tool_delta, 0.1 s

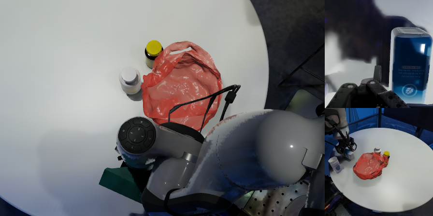R -43 1143 152, 1 100 0, -91 1 42, 68. Camera 1184, 0 97 25, 100 0 0

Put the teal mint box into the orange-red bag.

R500501506500500500500
